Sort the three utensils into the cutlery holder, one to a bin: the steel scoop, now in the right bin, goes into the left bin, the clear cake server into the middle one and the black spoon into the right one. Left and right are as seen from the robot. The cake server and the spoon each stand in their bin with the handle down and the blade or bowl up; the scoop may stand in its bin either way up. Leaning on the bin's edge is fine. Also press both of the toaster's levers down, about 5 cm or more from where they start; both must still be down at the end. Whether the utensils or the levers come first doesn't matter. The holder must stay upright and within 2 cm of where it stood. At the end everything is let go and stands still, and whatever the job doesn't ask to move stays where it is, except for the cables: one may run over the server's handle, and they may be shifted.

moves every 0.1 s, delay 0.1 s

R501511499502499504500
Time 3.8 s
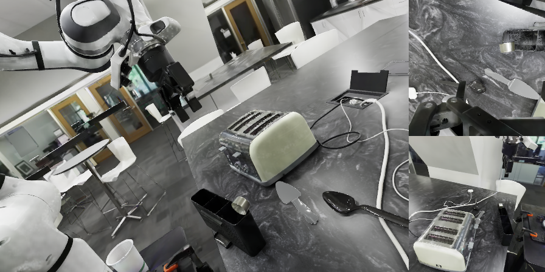C516 R479532391509596474448527581088e366447356

R502521498504499508500
R504535497508497514495
R506545497510497518495
R507541498510497516500
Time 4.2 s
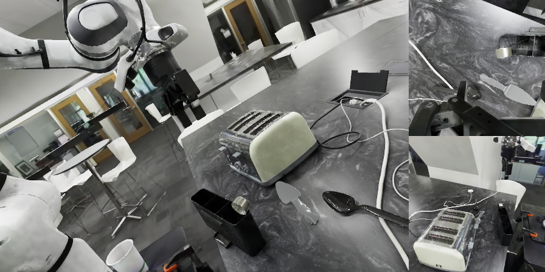C516 R478537389501597477446520581085e370446356

R509542500511496516500
R510542501511496517500
R510534502510496514500
R513537502511496515495
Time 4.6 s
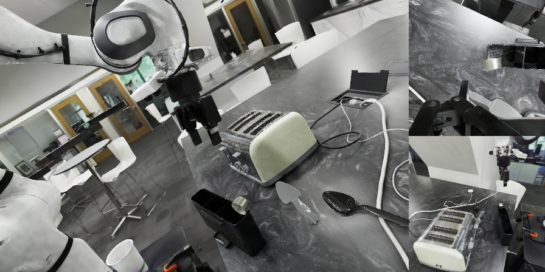C516 R478551387485598485441503581083e381445358

R514539502511496516495
R514534502510497514500
R514537500510497515500
R514536500510497516500
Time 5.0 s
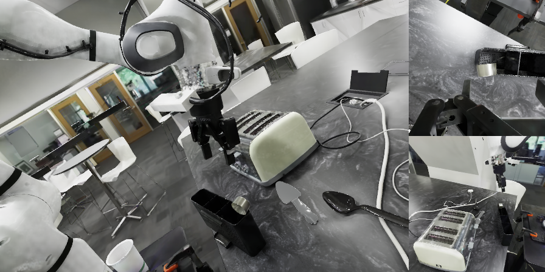C516 R479562387471595493440487579078e394446361

R513534500510497515500
R511523500508498512500
R509518501507498511494
R508513501506498510494
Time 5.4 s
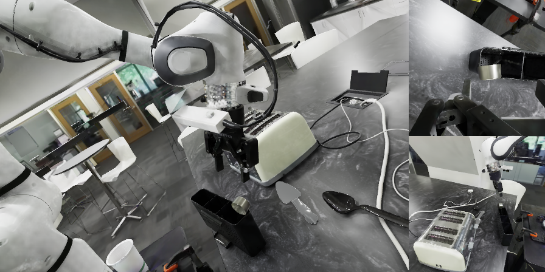C516 R481573386460591500440474576077e407449364

R507511502506499509500
R507510501506499508500
R506508501505499507500
R505506501505499506500
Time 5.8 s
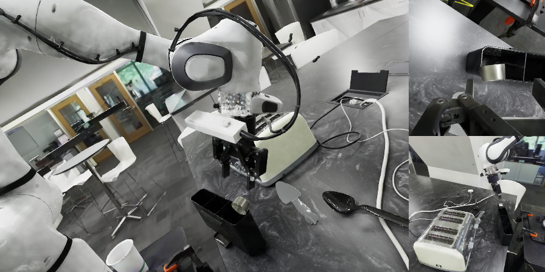C516 R482578386453588502442467574072e414452366

R505505501505499506500
R505505501505499506500
R505505501505500506500
R505502501504500505500
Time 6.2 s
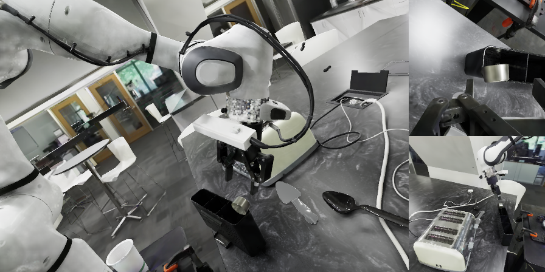C516 R482581385449586504442463573072e419453367

R505500501503500503500
R504497502503500502500
R503495502503500502500
R503494502503500502500
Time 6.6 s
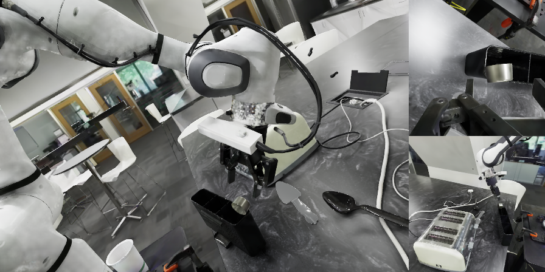C516 R482582385448585504443461572072e421455367

R503495502503500502500
R503496501
R502498500
hold
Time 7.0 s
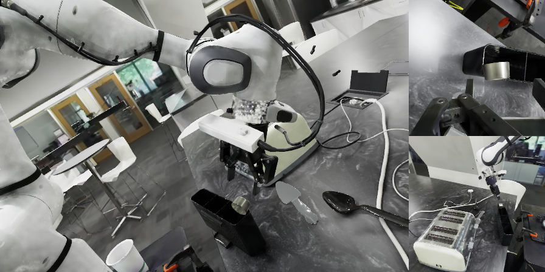C516 R483581385447584506443459571072e421455367

hold
hold
hold
hold
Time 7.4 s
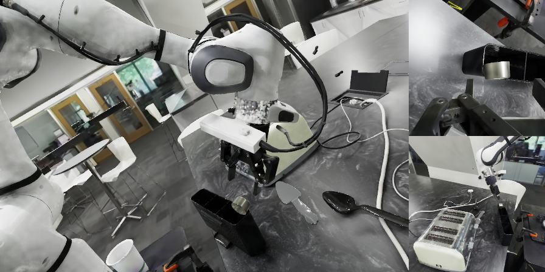C516 R483581385446584507444458571072e422455367

hold
R496506501
R491512502
R485522502
R479531503
R479533504499501498495
R479532504499501497495
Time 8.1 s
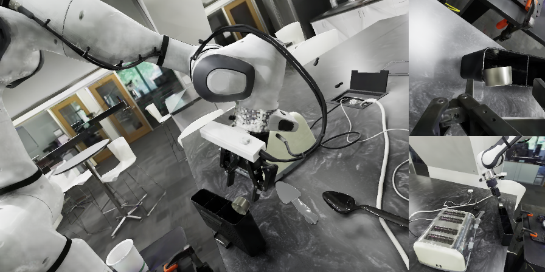C516 R480586385444583507445457571071e423456367

R484525504500501497495
R488518504500500497500
R492512503500500497500
R495508503500500497500
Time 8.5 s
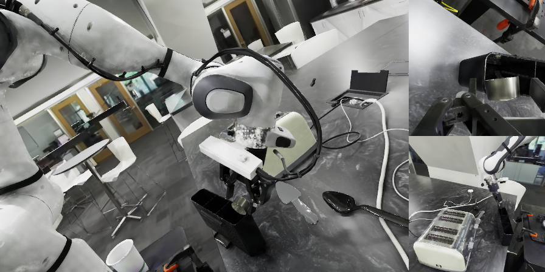C516 R476592386444582507446457572066e424457368

R497506503500500496460
R498505503500500496460
R498505503499500496460
R497505503499500497460
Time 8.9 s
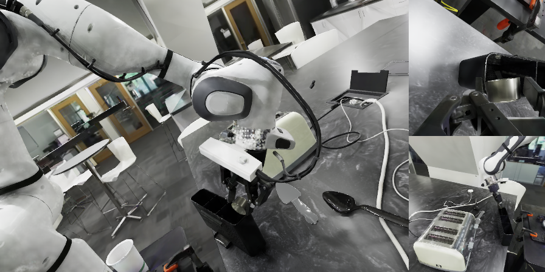C516 R475593386444583508446457572048e424457368

R496503502499500497460
R497503501499500498460
R497503501499500498460
R497503501499500498460
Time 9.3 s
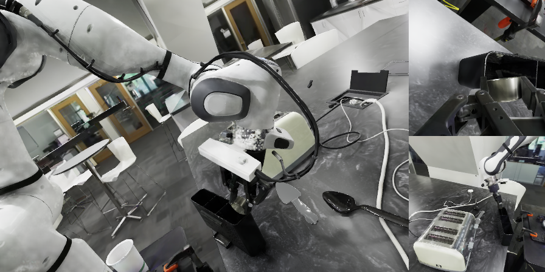C516 R475593386445583508445457572042e424456368

R497503500
R498503500
R498503500
R498503499
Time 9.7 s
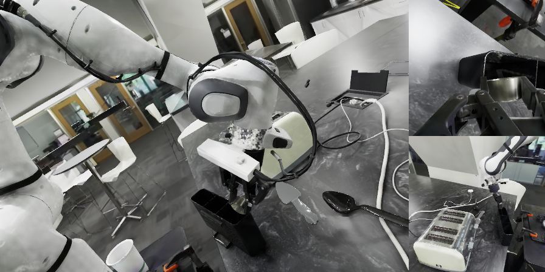C516 R475593387446584507444458572042e423456368

R498489498497502496490
R498474496496504493490
R496451494493507488490
R494429492490509484490
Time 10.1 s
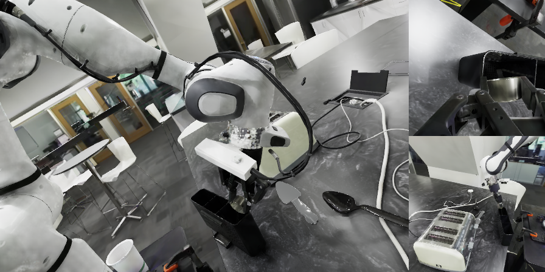C516 R475591387449586508444460573042e419454367

R488416494488510481490
R481410497488510480490
R480433497490507486490
R471440504490507487490
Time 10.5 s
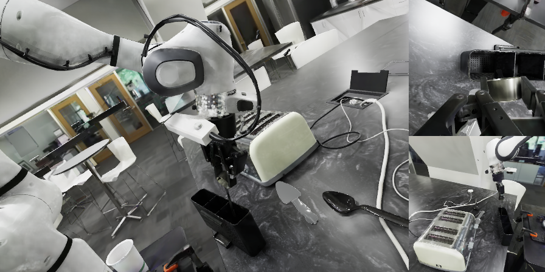C516 R475571389465593505446475580042e399447362

R465445510489509486490
R462459518489509488490
R460469523489507489490
R460480524490506490490
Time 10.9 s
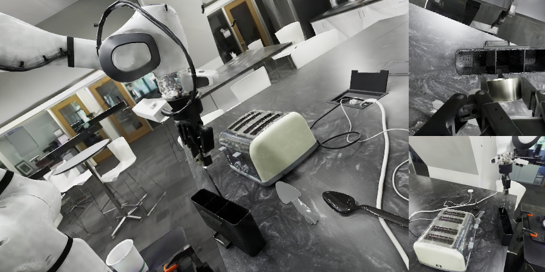C516 R468557396477597501449487585042e379445357

R470488514491505493490
R474492515492505492490
R476493518493506492490
R474494524493506491490
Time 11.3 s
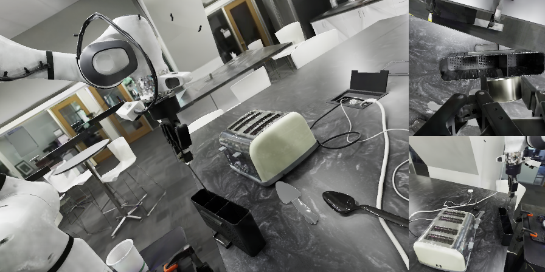C516 R457554404484599496452496588042e368447355

R479494520494505492490
R478494523495505492490
R477494526496506492490
R475494529496506492490
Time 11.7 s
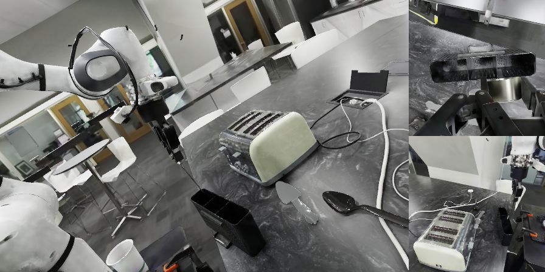C516 R450555412490599491455504589042e363448354

R478494526497505493490
R481499521497505494490
R486504516498505495490
R489508513498505496490
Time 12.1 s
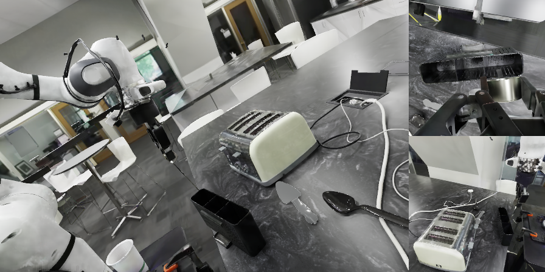C516 R444555420497599488458510590042e360449354

R491508511498504496490
R492507510499504497490
R493505510499503498490
R494504510499503499490
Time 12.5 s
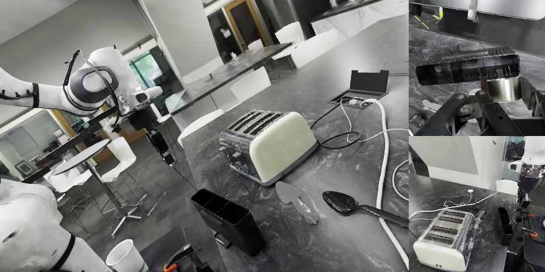C516 R441558423500599486460513591042e359449355

R495503510499503499490
R495504510499503499490
R495504510499503499490
R496503508
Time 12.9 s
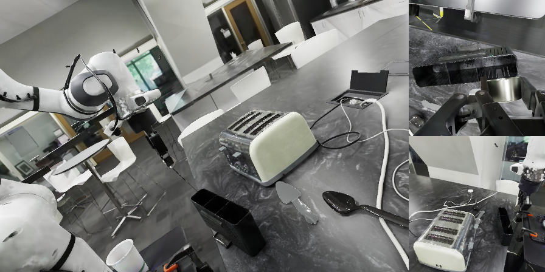C516 R440560424502599486461514591042e359449355

R498501507
R499499505
R499498505
R499498505
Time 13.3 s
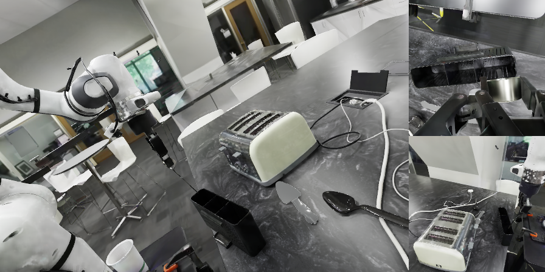C516 R439561425502599485462514591042e359449356

R499498505
R500498504
R500497504
R501497504
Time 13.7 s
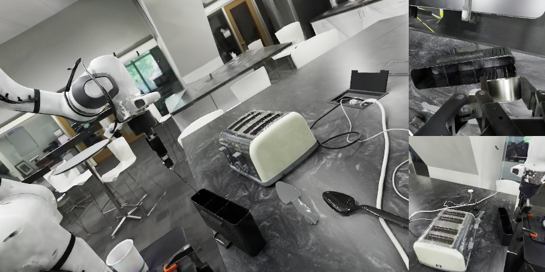C516 R439561426502599485463515592042e359449356

R501497503
R500498501
hold
R499499498
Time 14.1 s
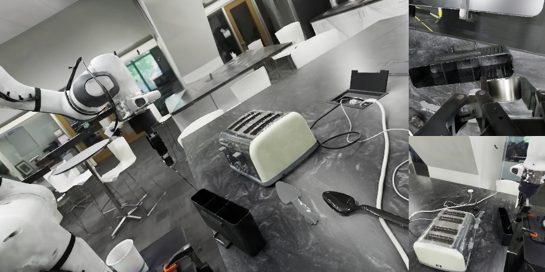C516 R439561427502599486463514592042e360448356

R499499497
R499499497
R499499497
R500499498
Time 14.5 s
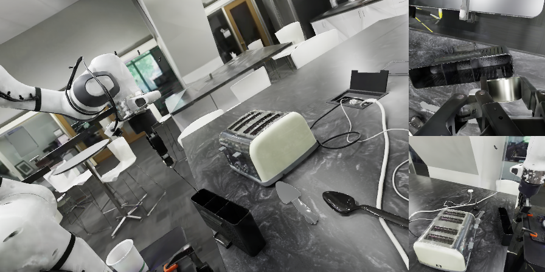C516 R439561427502599485463514592042e360448357

hold
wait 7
R501509499
R501519499501500498490
R500534499501499497490
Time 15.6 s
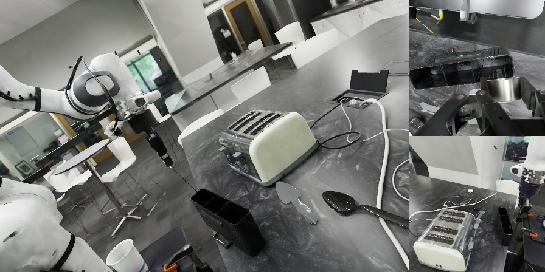C516 R439561427501599485463514592042e361448357

R501547500502499496490
R501543500502499496490
R502546500502500496490
R504547500503500495490
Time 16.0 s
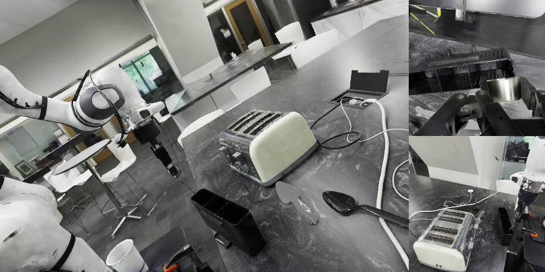C516 R438570427503599486463514592042e363447359

R504539499502500496490
R503538499502499496490
R503536499502499496490
R504531500502499496490
